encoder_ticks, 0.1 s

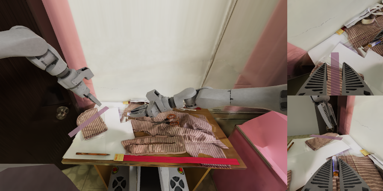R joints -16 -50 -99 -98 60 -5 21, 271 96 62, 21 84 -49, 97 -24 0, 18. L joints -4 76 89 -105 -70 65 -22, 307 311 116, 31 -25 -92, -61 -79 0, 48. Base. Camera -231 26 549, 81 1 -58, 0 -100 0
1868,1477,919,931,2733,1995,2292,18,1997,2916,3056,854,1251,2790,1800,48,0,0,2048

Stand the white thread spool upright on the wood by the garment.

1883,1435,921,921,2735,1997,2326,13,1997,2916,3056,854,1251,2790,1800,50,0,0,2048
